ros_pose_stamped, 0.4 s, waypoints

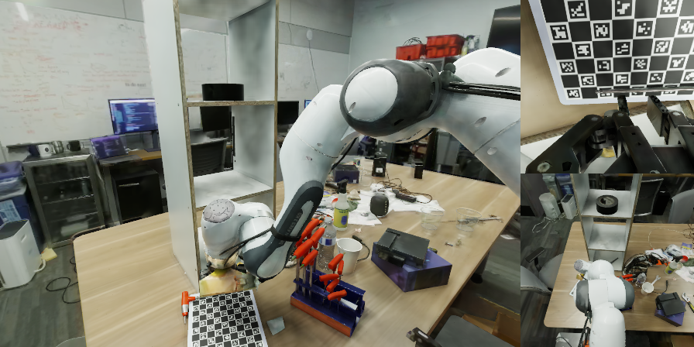R 671 151 73, 34 -19 -92, 43 90 -2, 21. Camera 82 436 628, 78 -56 -29, -58 -81 0
pose: {position: {x: 0.6710, y: 0.1509, z: 0.0728}, orientation: {x: 0.216, y: 0.956, z: -0.055, w: 0.191}}
gripper: {position: 0.0213}

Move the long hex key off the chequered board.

pose: {position: {x: 0.6597, y: 0.1726, z: 0.0726}, orientation: {x: 0.174, y: 0.971, z: -0.033, w: 0.164}}
gripper: {position: 0.0219}
